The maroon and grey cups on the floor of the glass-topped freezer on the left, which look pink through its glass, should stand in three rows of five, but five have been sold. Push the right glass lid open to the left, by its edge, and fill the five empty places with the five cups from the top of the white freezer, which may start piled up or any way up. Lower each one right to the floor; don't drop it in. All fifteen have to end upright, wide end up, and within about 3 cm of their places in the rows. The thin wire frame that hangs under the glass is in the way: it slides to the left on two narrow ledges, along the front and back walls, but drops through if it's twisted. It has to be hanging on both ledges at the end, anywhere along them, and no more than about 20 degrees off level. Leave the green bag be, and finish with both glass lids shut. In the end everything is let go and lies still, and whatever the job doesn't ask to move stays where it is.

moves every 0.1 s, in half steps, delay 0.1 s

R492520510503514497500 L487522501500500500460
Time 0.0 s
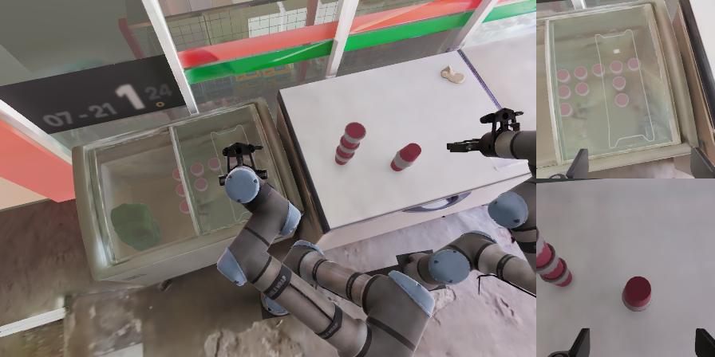C568 R664713368489586550598502518087 L484716342493589546599500515088

R482542519505528495500 L475544503498498500460
R472584537510554490500 L451586508496496499460
R462618553515574487500 L430620512496494499490
R461656567524590485500 L409658513494494499460
R461684576530600482500 L394684516494492499460
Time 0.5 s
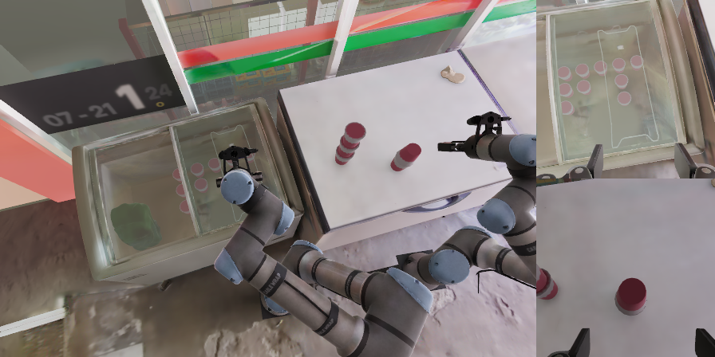C568 R661724373506585553600497494087 L478727343493589545599500516050

R463702578539606482500 L386702516492492498460
R463710578545608481500 L382712516492492498460
R463694568549600482500 L382718516492492498460
R465680558549592482500 L383720514494494499466
R470644543542574485500 L383722514494494499481
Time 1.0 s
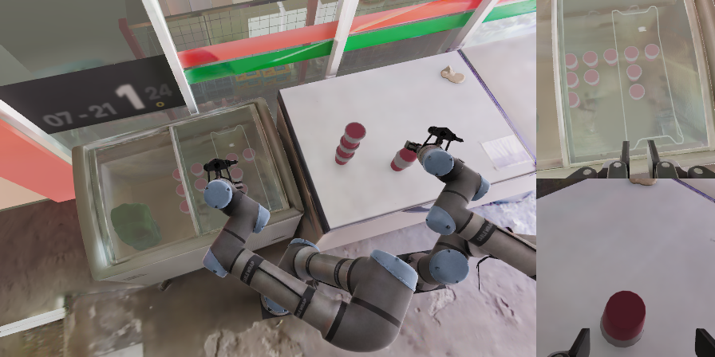C568 R655754384544572554581494442087 L461757346492591541598500520009

R475612529535558487500 L383722512496496499491
R484572519524536491500 L383722514496496499494
R490542510515522495500 L383722514
R494522507509512498500 L380720515496494499500
R495510503504506499500 L378718517494492499500
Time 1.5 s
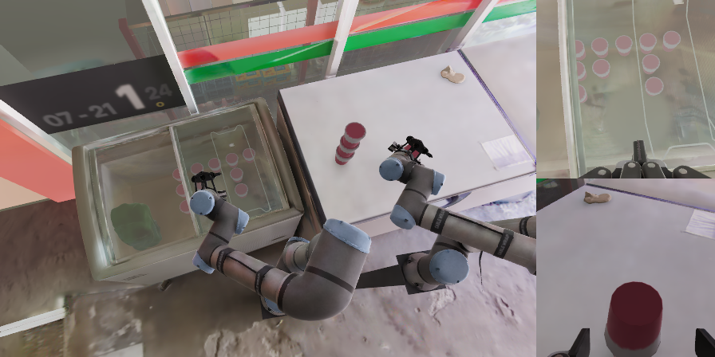C568 R652767388560561551565500424087 L442790349491592539597499523000

R497504503 L373714520492490498500
L368710523490488498500
L379692521492490498500
L391676520492490500500
L419652515494492501500
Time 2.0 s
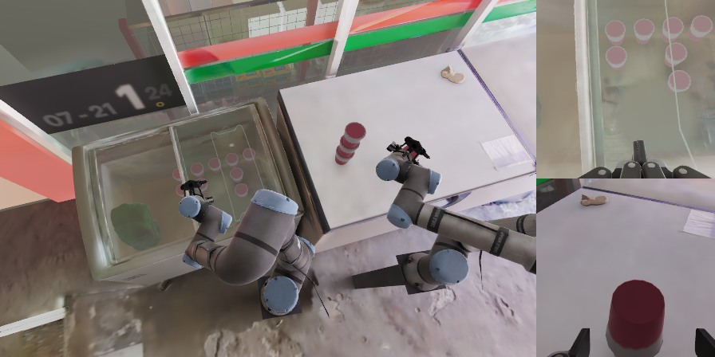C568 R652768388561561551564501423087 L424821352491593535596500527000

L443632510496494501500
L464608507
L479590504
L487562501
L494538501
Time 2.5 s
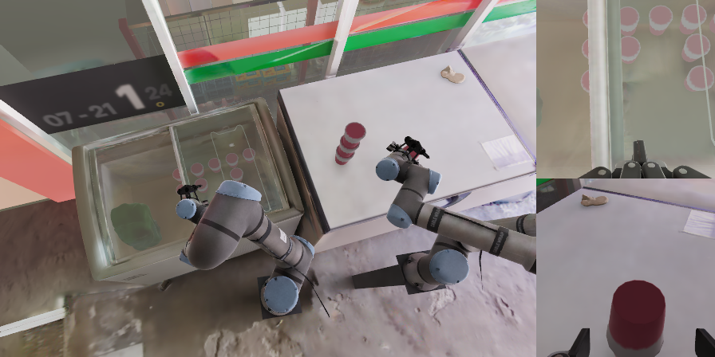C568 R652768388561561551564501423087 L417838354489594533595500530000

L496522499
L498510500
L498506500
hold
hold
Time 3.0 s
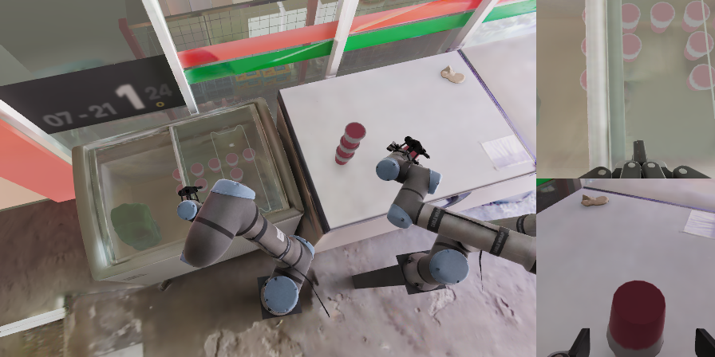C568 R652768388561561551564501423087 L417841354489594533595501530000

hold
L498502500
L500502500
L500504500
L500504500
L500506500
L500506500
L500506500
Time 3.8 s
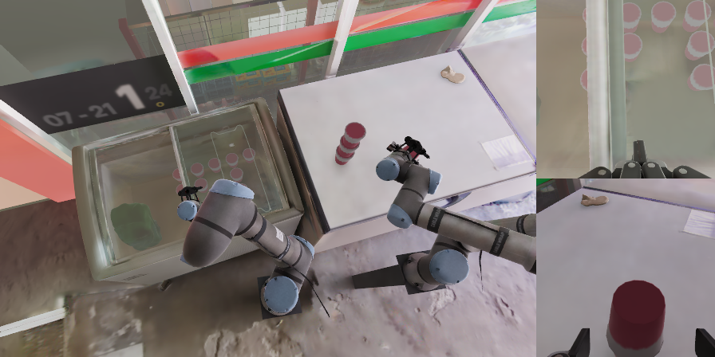C568 R652768388561561551564501423087 L416842353489594533595501530000

L500500500
L500500500
L502498498
L502496498
L504496499
L503494497
L502494498
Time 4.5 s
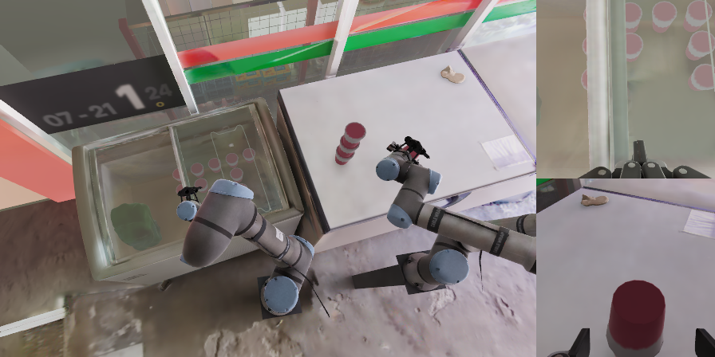C568 R652768388561561551564501423087 L416842353489594532595501530000

L502494498
L502496498
L502496498
hold
hold
hold
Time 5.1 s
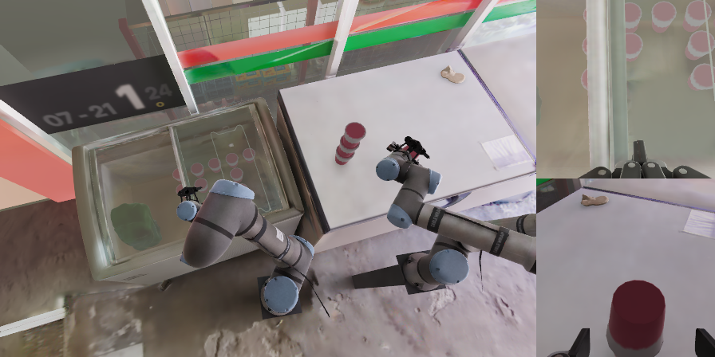C568 R652768388561561551564501423087 L416841353489594532595501530000

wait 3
R514508511 L498502502
R528518522502500500500 L496502501
R545532536 L494504501
R559542548504500499500 L492504500
R561548548 L492506500
R559552548 L492506500
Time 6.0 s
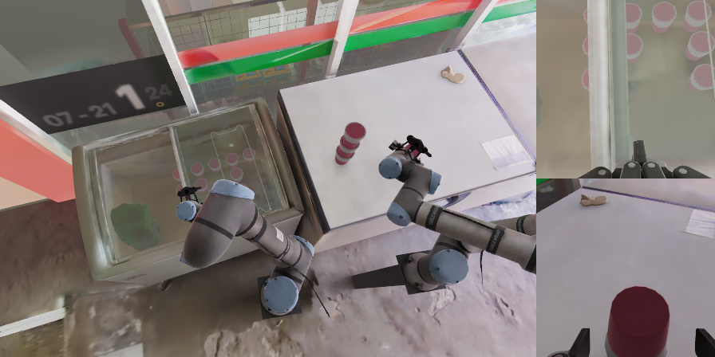C568 R657772393561560552564502423087 L415841353489594533595501530000

R554554542 L490506500
R549554539 L486506499
R540550533 L482504496
R535546528 L480504496
R524532520 L477502493
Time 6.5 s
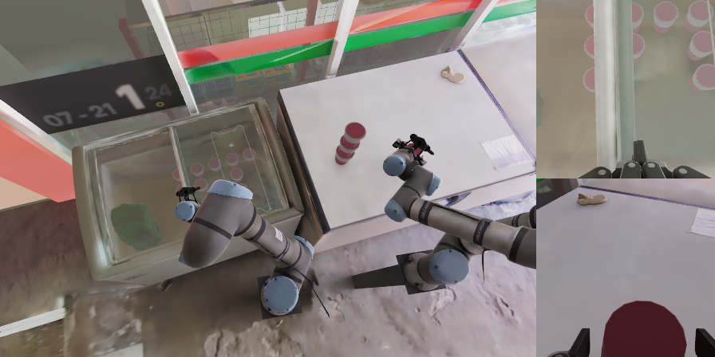C568 R665780399561560552564502423087 L414842353489594533595501530000

R516522512 L475502493
R509510506500500500493 L458502487
R505504503500500500493 L439502481
R502502502500500500488 L406502472
R502500500500500500488 L375502461
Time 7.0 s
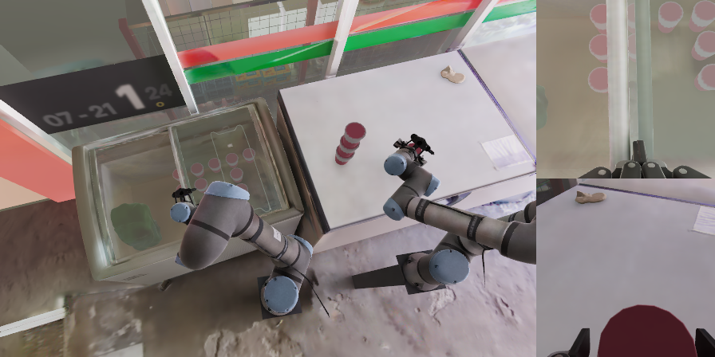C568 R667782400561560552564502423085 L409842351489594533595501530000

R500500500500500500460 L354502454
R500498500500500500460 L339502449
R500498500500500500460 L333502448
R500498500500500500460 L330502445
R500498500500500500460 L328502445
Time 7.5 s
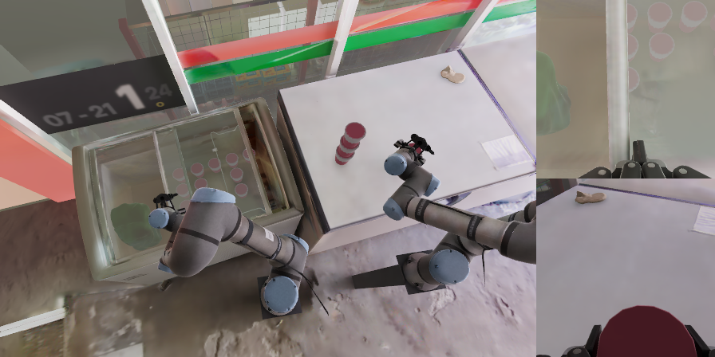C568 R667782400561560552564502423070 L385842344489594533595501530000

R500498500500500500460 L328502445
R500498500500500500460 L326502444
L328502445
L328502445
L328502445
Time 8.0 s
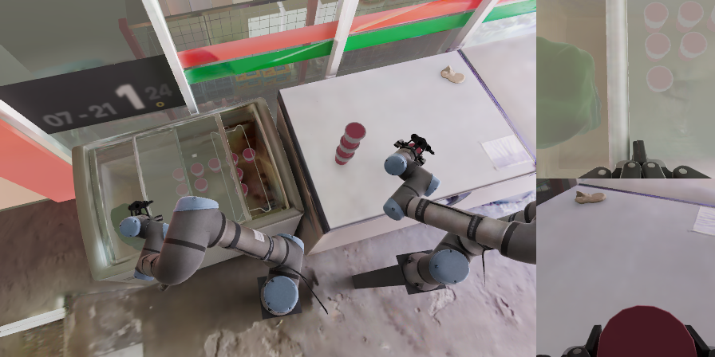C568 R667782400561560552564502423070 L359842336489594533595501530000

L328502445
L328502445
L331502447
L335504448
L356504455
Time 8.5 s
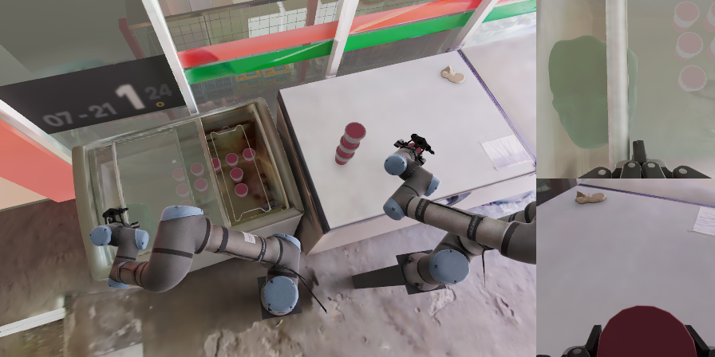C568 R667782400561560552564502423070 L333841328489594533595501530000

L375504461
L400504468
L422504475
L447504482
L468504489
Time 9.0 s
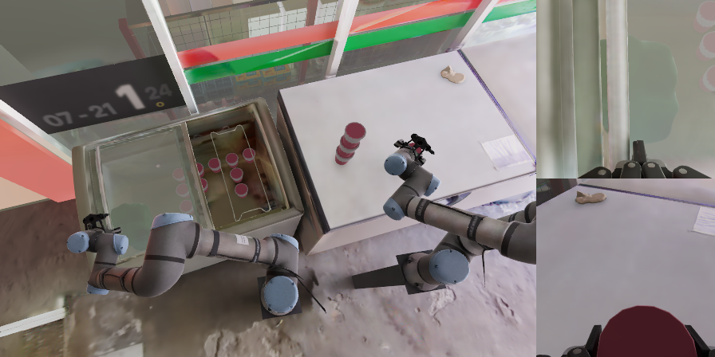C568 R667782400561560552564502423070 L317841323489594533595501530000

L483504494
L493504496
L497504497
L498504498
L498504500
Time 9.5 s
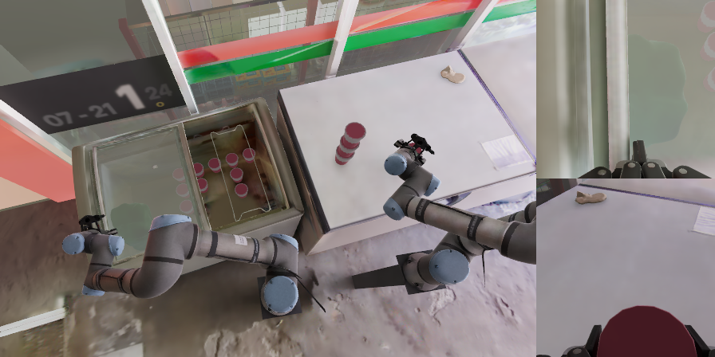C568 R667782400561560552564502423070 L315841322489594533595501530000

L498504500
R500476500 L508482502
R498450502 L517462506
R466440534493500523490 L553440520498500500500
R435438566486500544490 L587420535497500497500
R394464604476502573490 L631422557495500497540
R362490636468504593490 L662426574495500497540
R342526654461508606490 L688436586493500496540
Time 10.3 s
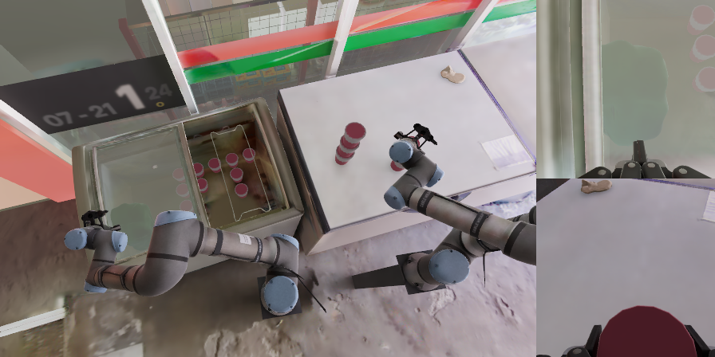C568 R658775408548574546562509422070 L326832327490595531595500530000

R332552664456508611490 L703444593491500494540
R331572668451512614490 L710454598491500494536
R331586668445514615490 L713460601489502494521
R336592671438516618490 L715470604489502494506
R340592674430516618490 L715476606487502493500
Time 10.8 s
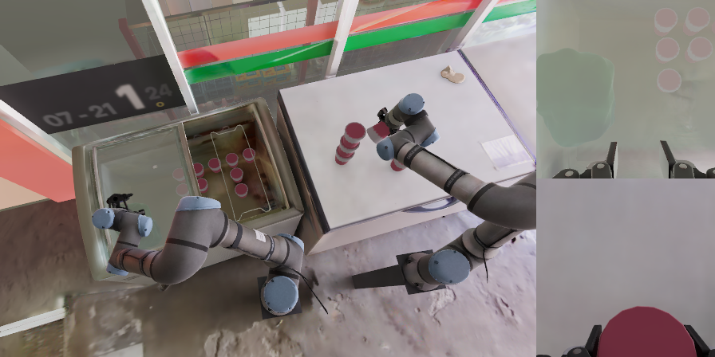C568 R633786432498598522547520414070 L357825341493596527595498530041

R348586676423516619490 L714484607487502493500
R355578678417516617490 L714490609486502491500
R381584654427512601490 L713498611486502491500
R404592631437510585490 L713504611486502491500
R438588589457508558490 L713514613484502490500
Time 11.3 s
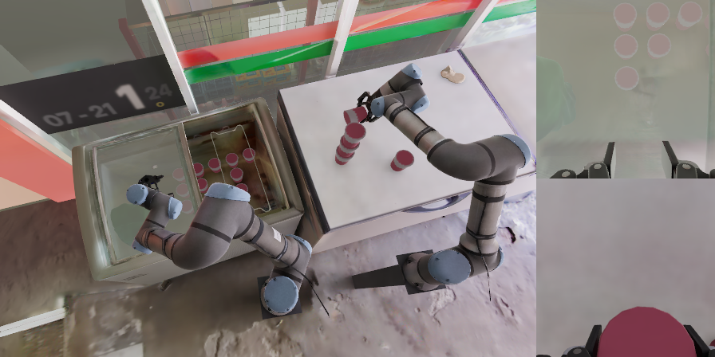C568 R610799457445582487532507406070 L388823358498598520596496529044

R463580558472506537490 L711520615484502490500
R481558531486504519490 L708528616482502488500
R490536516492502510490 L708534618480502488500
R496520507 L705540620480502488500
R499510504 L705548620480502488500
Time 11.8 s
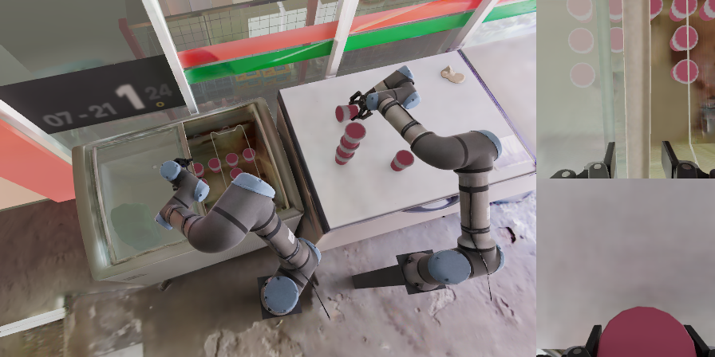C568 R606809464432571479530500404070 L420826375504599511596493528044

R500504502 L699558623480502488500
L696564624480502488500
L690576625478502487500
L685586628478502487500
L679598629478502487500
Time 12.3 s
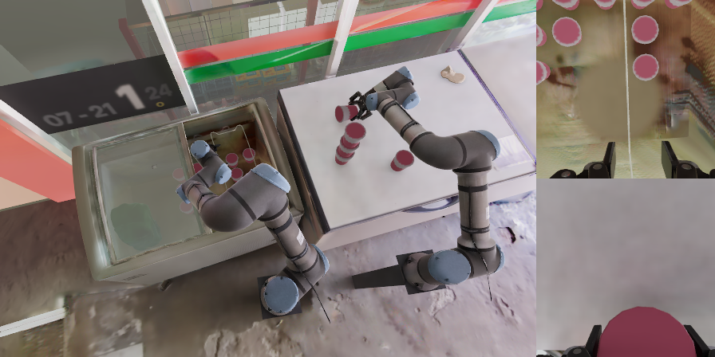C568 R606809465432570479530500404070 L449835394511599501595489528044

L672606631479502485500
L666618632479502485500
L660626633479502485500
L647640624478502487500
L637652615480502488500
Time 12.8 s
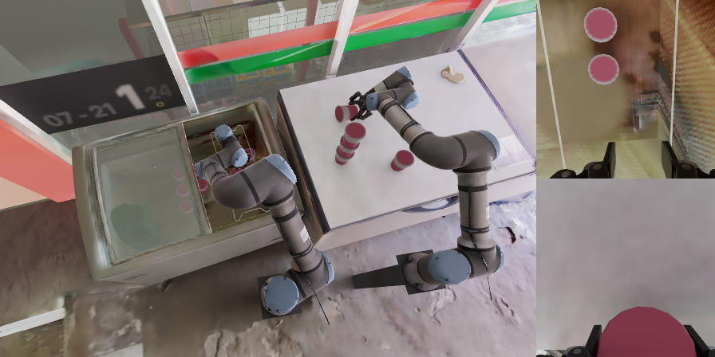C568 R606809465432570479530500404070 L473852414518598490595485529044

L609652581486502491500
L588650550489502494500
L561626521493500496500
L542602505
L527568500
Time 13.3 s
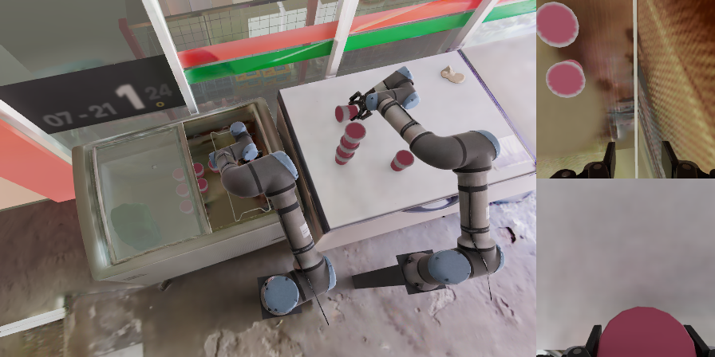C568 R606809465432570479530500404070 L486871423522596484594484529044

L516544499
L510524500
L506514501
L504508501
L502504500
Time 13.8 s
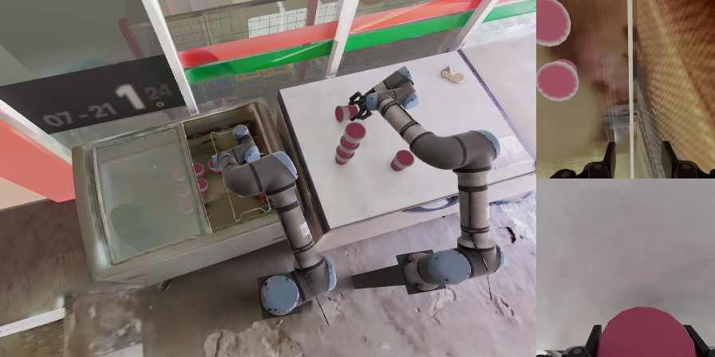C568 R606809465432570479530500404070 L488878423522596483594484530044

hold
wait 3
R500506500 L497516493
R500510500 L494530489
R500516500 L499544485
R502520500 L501552484
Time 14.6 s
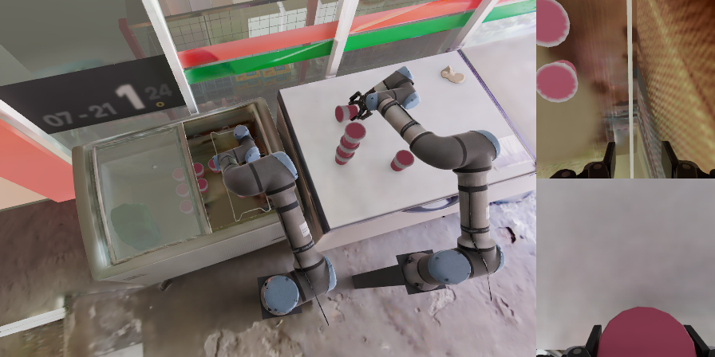C568 R606809465432570479530500404070 L489880423522596483594484530044

R502526498 L501542488500498500483
R502528498 L502528490500498500483
R502524498 L501516494500498500471
R502518498 L499508496500498500471
R500512498 L499502496500500500472
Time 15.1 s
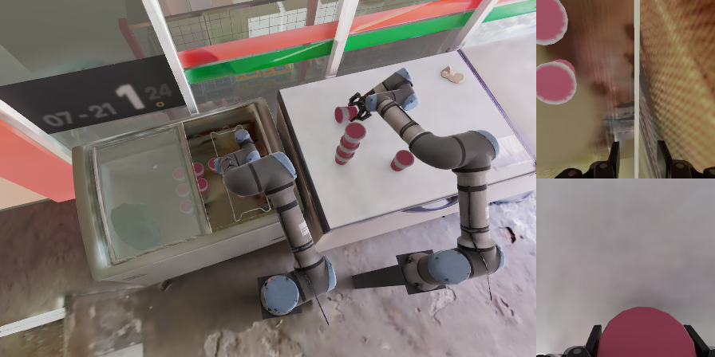C568 R606812465432570479530500404070 L489885422522596483594484530026

R500510498 L498500498500500500482
R500508500500500502517 L498498498500500500479
R502506500500500502517 L498498498500500500485
R500502500500500502517 L498496500500500500488
R500500500500500502517 L500496500500500500492
